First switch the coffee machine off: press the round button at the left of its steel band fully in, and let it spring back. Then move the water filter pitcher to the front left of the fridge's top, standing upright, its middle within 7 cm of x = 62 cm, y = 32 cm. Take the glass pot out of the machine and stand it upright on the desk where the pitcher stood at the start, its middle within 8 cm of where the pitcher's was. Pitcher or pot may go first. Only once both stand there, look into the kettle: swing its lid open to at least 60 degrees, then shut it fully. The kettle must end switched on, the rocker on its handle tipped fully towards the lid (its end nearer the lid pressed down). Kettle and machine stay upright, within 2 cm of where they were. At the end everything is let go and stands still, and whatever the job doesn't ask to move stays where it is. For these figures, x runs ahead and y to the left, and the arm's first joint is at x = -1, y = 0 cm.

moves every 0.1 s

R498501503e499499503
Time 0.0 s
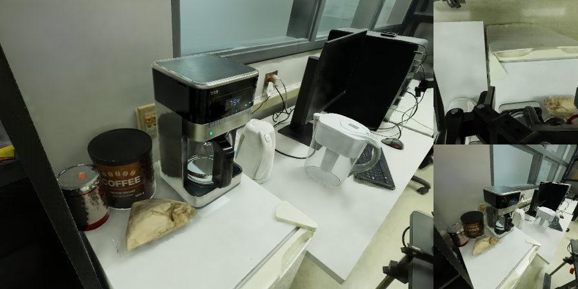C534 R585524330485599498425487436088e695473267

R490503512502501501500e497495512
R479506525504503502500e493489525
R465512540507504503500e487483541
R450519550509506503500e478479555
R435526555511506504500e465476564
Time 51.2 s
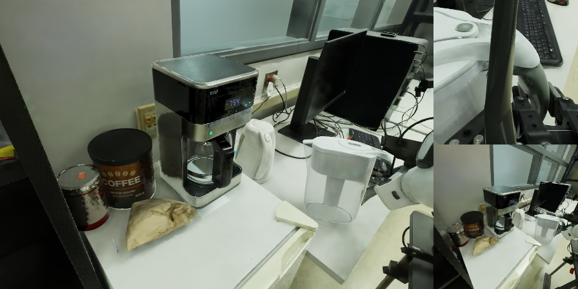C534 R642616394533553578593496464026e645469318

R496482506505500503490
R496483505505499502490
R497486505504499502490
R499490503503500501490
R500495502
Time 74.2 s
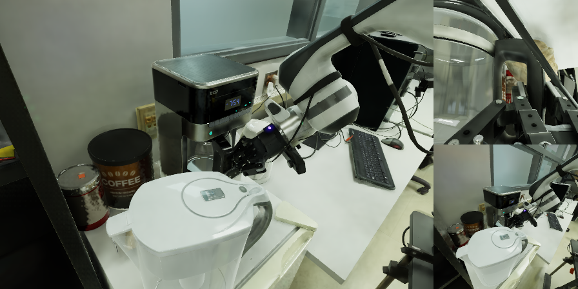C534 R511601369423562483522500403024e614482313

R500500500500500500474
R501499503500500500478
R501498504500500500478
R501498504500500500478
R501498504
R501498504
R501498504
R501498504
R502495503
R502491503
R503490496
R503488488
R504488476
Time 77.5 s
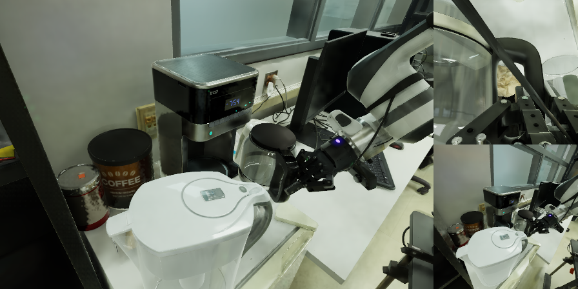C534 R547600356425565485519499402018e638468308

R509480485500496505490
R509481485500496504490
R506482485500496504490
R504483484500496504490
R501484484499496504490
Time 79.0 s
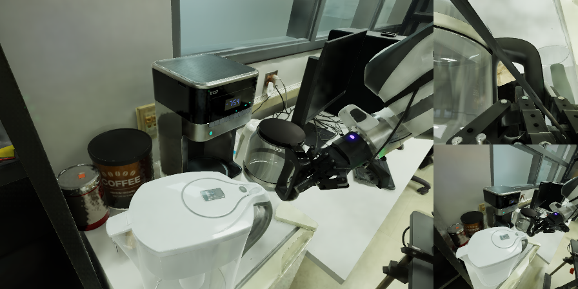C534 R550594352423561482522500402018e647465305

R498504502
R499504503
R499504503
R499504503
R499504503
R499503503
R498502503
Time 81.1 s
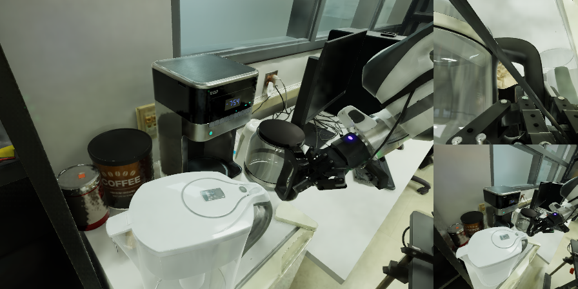C534 R551596354423562486518500402018e646466306

R540512523499515501490
R543511524499515501490
R544511525499515501490
R543510526499515502490
R542510526500516502490
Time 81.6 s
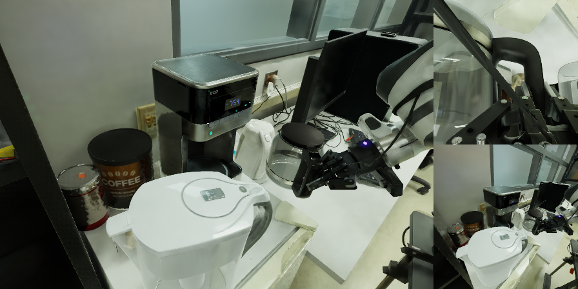C534 R565602363422563500498498400018e647466308

R541511528500516502490
R540514530500516501490
R539516531500516501490
R534519535500516501490
R529522537499515501490
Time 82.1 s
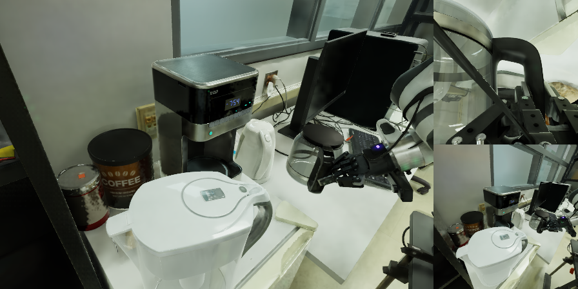C534 R578607374425564517476497403018e646467311

R525524538499514502490
R520525542500513502490
R517526546501513502490
R516527548501512501490
R517528549501512501490
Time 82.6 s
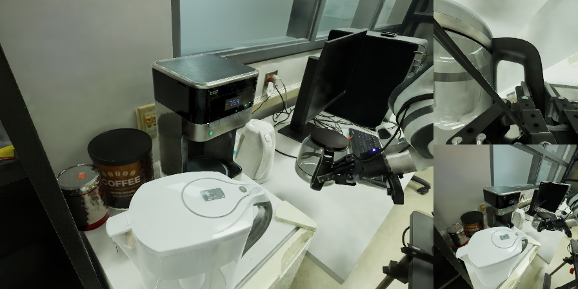C534 R584615386428564528460495408018e638471317

R519527549501512501490e458527522
R521527549500512501490e460529521
R523526548499512501490
R522525546499512501490
R522524545499512501490
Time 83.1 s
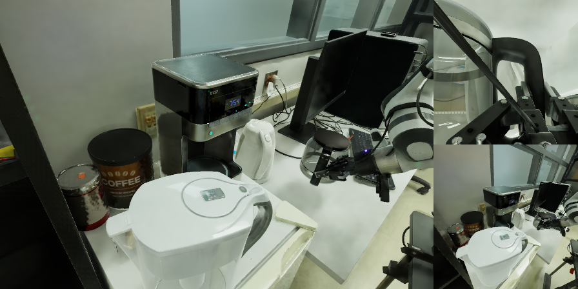C534 R592625403435564540445496416018e625480325

R524524546499512501490
R527523547499512502490
R529522548499513502490e477533523
R527525543500511502490e478534523
R523526536500509502490
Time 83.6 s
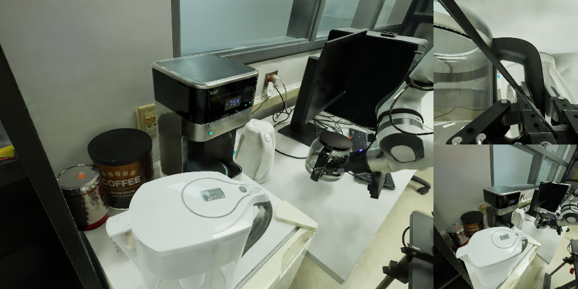C534 R599633417441565549433495426018e618489332

R519526529500507501490
R516523524499506501490
R513518520499505502490
R510515514500503502490
R508513510500502502490
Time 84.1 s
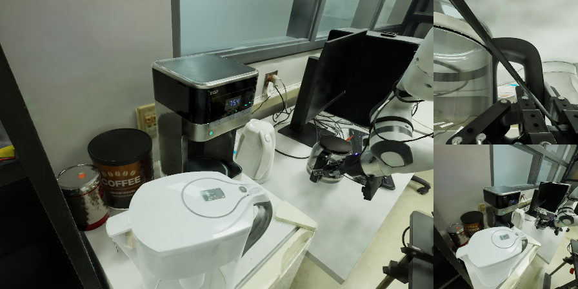C534 R603640424445565552429496430018e613498336

R507512507
R506511506
R506511505
R507510505
R507509505
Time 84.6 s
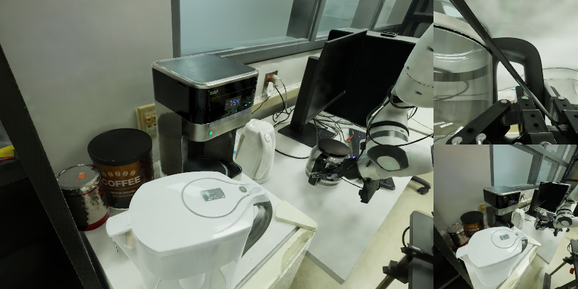C534 R603644424445566552429496430018e611501338

R508506505
R507503505
R507501504
R507501503
R507501503
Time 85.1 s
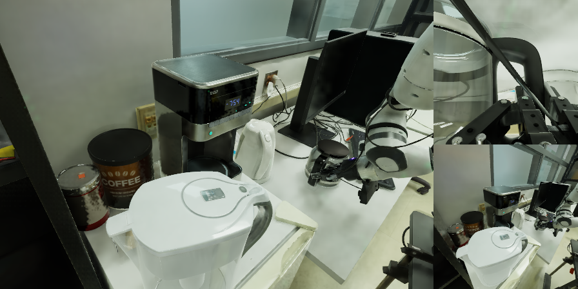C534 R603645425445565552429496430018e611502338

R507501503
R507501502
R505501501
R503501499
R500501498
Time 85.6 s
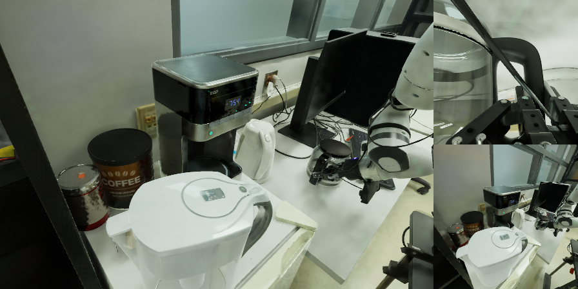C534 R605645426444564553428495431018e612503340

R499501497
R499501497
R499501497
R499501497
R499501497
R499501497
R500501497
R500501497
R500501497500500500518
R500501497500500500518
R500501497500500500518
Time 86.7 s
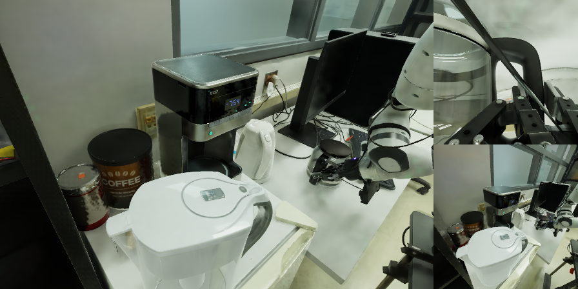C534 R605645426444564553428494431030e612503340

R500501498500500500510
hold
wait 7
R507492495
R513485490
R520476483
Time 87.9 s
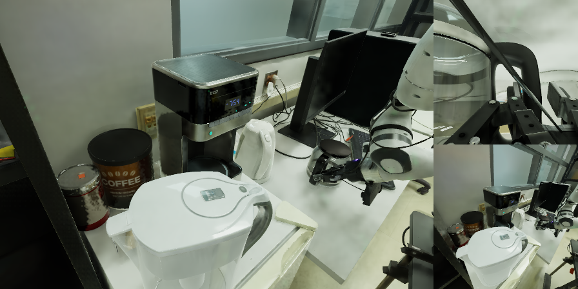C534 R606645424445564553428495431036e613501339

R524467478
R518452477495500501500
R510441478490500502500
R497429485483502503500
R488422491478504503500
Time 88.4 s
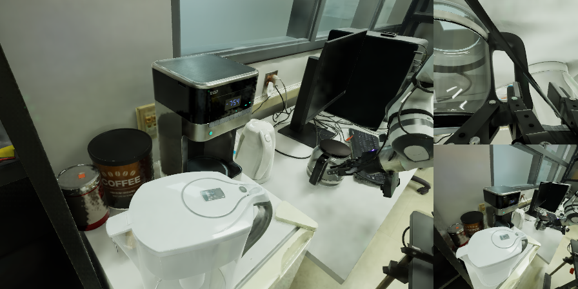C534 R611631418443569545429487430036e620489333

R474424506477506502500
R466430519479507500500
R465446530483507498500
R466461535487507496500
R468474537489507495500
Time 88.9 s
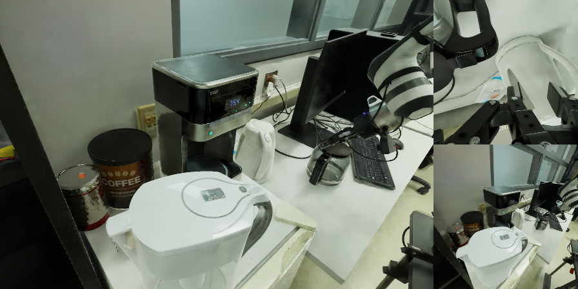C534 R599610422443576529428471437036e631477325

R469482538491507494500
R470487541492507493500
R470490544493507492500
R468493546494507492500
R466494547494506492500
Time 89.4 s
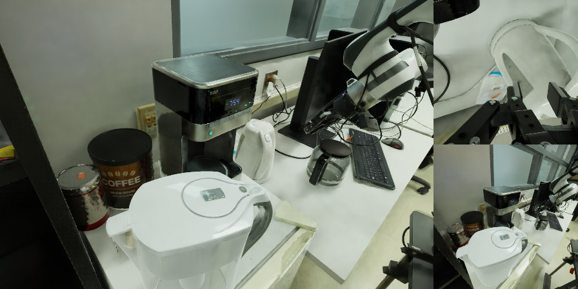C534 R586602434448582523424468443036e626480326

R465495546494506493500
R464494546493506493500
R464494545493507493500
R464493546493507492500
R462493544492508491500
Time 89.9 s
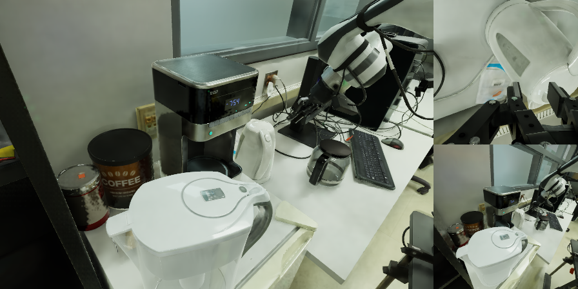C534 R573598446454587518420468450036e617489330

R460492542492509490500
R459493541492510490500
R458493536491512489500
R461494531491513488500
R465496527492513488500
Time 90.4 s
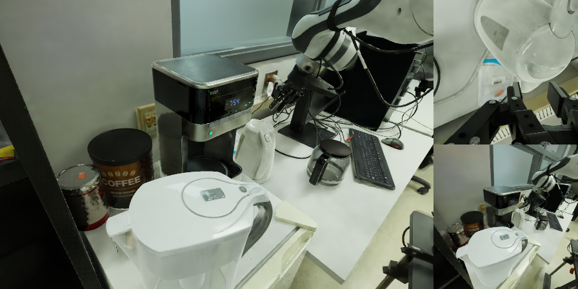C534 R559594455463592512412470462036e610500335

R475499522494510490500
R479500517495510490500e494533521
R483501513495511491500
R483499510495511492500
R483498508496510493500
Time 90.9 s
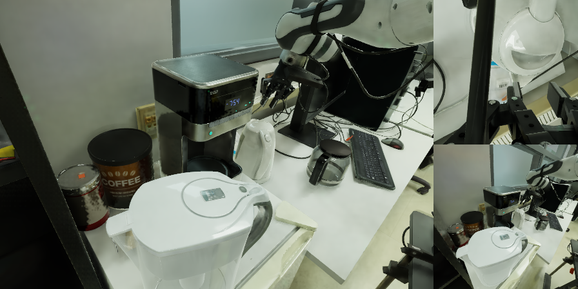C534 R553592457472596509407475473036e608508339

R485499508497508494500
R487500507497508494500
R489500505497508493500
R490500504497508493500
R491500504498507494500
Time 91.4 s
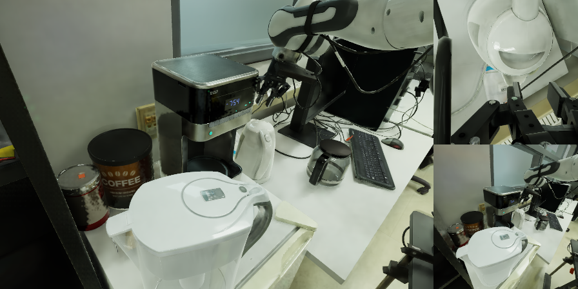C534 R548591457477597506404479481036e607512342

R493501505499506495500
R496502506500504496500
R498503506500504496500
R499503505500503496500
R498502505500503496500
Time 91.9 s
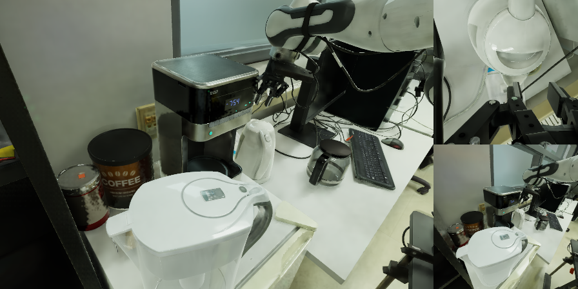C534 R548591457480598505403481484036e607515343

R497501504501502497500
R496500503
R497499502
R498498501
hold
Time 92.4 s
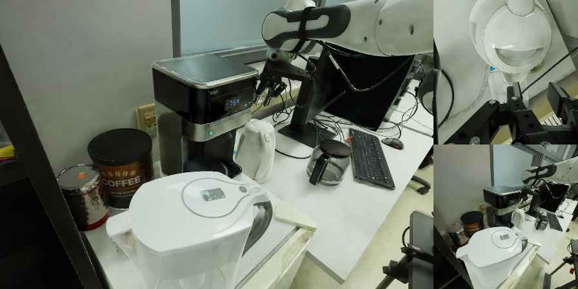C534 R547592458482598506402483486036e607517345

hold
hold
hold
hold
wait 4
R501515496495500500464
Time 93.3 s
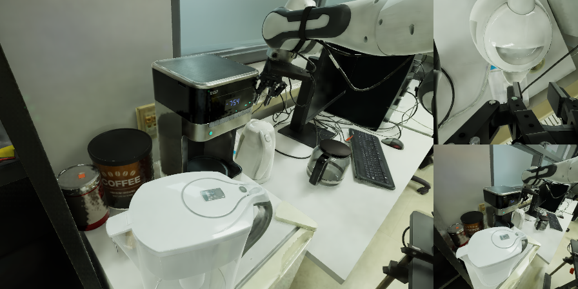C534 R547592458483598506402484486035e608518345

R502526495491500500464
R501527497492500500467
R499529499494500501476
R496527499495500501485
R493522496496501501495
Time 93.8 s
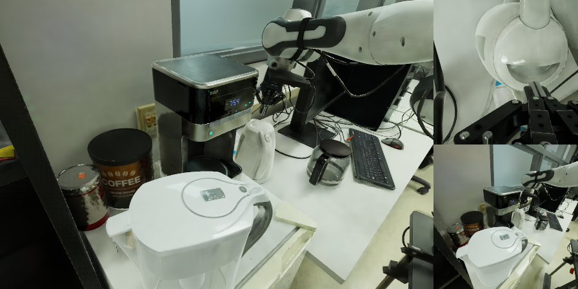C534 R550601456485599497402485486000e609522349

R492518494498501502500
R493514494
R493511494
R493509494500501503500
R493509494500501503500
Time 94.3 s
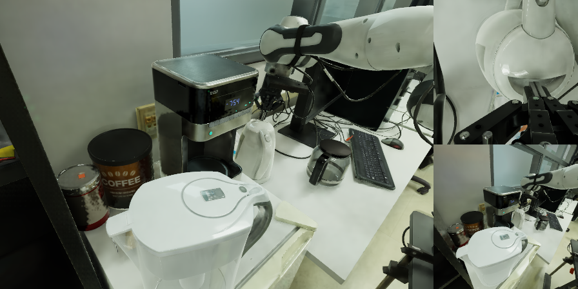C534 R550605454486599495402486487000e608524349

R494509494501501503500
R494509494501501504500
R495510493501501504500
R495507492500500504500
R495504493500500504500
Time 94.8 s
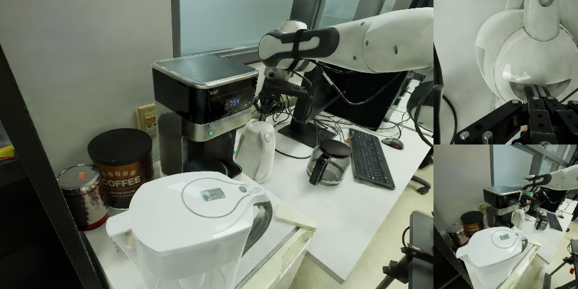C534 R550608453487599496402486488000e607524348

R494501494500500504500
R494500494500500504500
R494500494500500504500
R494500494500500504500
R495500494500499504500
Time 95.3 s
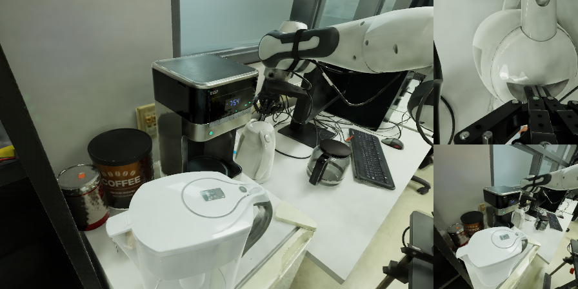C534 R548608453485599496402484488000e607523347

R498501495
R500501496
R501501498
hold
hold
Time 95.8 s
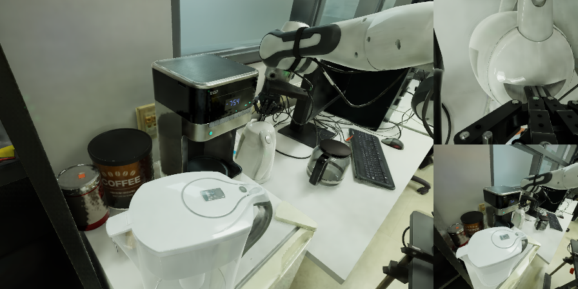C534 R548608451483598496402482487000e606521345

hold
R500501501
hold
R501501502
R501501502
R501501502
R501501502
R501500502
R500499502
R500498502
R500496501
R500495501
R500494500
R500492500
R500491499
R500490498
R501490497
R501490496
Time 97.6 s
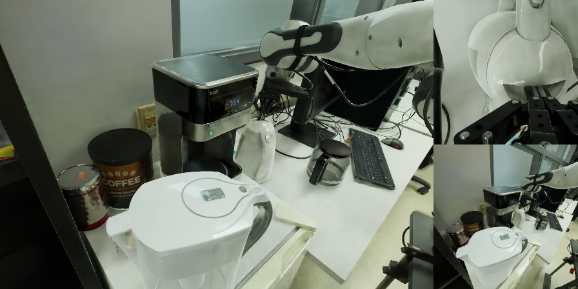C534 R548607452482598496403482487000e606521345

R502490495
R503490494
R503490492
R504490491
R504490490
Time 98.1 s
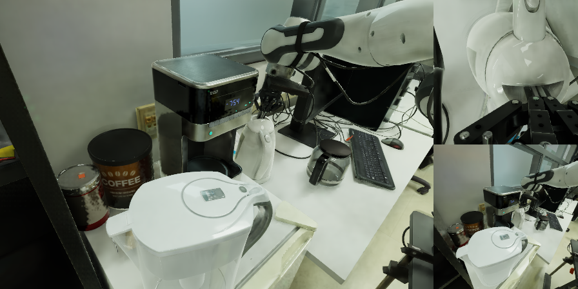C534 R547605451481598496403480487000e606519345

R504490489
R505490489
R505490489500500497500
R506490490500500497500
R507491490500500496500
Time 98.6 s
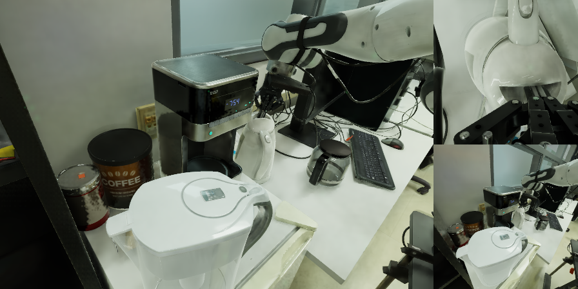C534 R547602449480598496403480487000e606516343

R508491490501500496500
R508491490503500497500
R508491490505500497500
R508491490508501498500
R508490489509501498500
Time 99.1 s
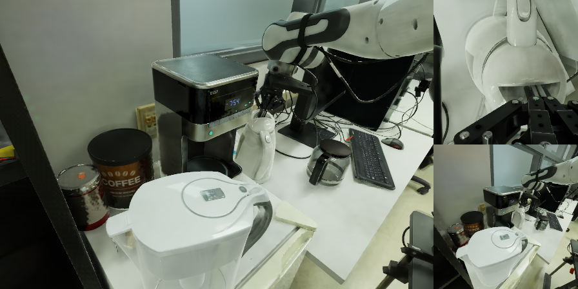C534 R547601448480598500403480486000e604512338

R508490488512501499500
R509489488514501499500
R509489487516500500500
R509489486516500501500
R509489485516501502500
